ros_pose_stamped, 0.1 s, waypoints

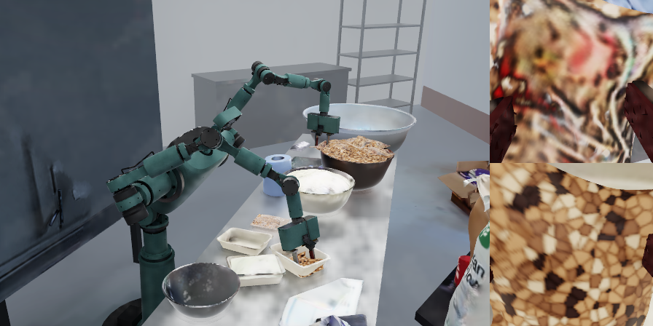R 757 -148 28, 26 -14 -95, -46 -89 0, 67. L 621 610 209, 0 -1 -100, -98 21 0, 48. Base. Camera 1083 -1464 876, -36 87 -34, 92 38 0
right_pose: {position: {x: 0.7568, y: -0.1485, z: 0.0281}, orientation: {x: 0.960, y: -0.236, z: 0.146, w: 0.037}}
right_gripper: {position: 0.0671}
left_pose: {position: {x: 0.6210, y: 0.6098, z: 0.2095}, orientation: {x: 0.630, y: -0.777, z: 0.002, w: 0.003}}
left_gripper: {position: 0.0477}
base: {forward: 0.0000, left: 0.0000, turn_left: 0.000}

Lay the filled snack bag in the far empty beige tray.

right_pose: {position: {x: 0.7568, y: -0.1485, z: 0.0481}, orientation: {x: 0.960, y: -0.236, z: 0.146, w: 0.036}}
right_gripper: {position: 0.0654}
left_pose: {position: {x: 0.6210, y: 0.6098, z: 0.2295}, orientation: {x: 0.628, y: -0.778, z: 0.002, w: 0.004}}
left_gripper: {position: 0.0036}
base: {forward: -0.0001, left: 0.0001, turn_left: 0.000}
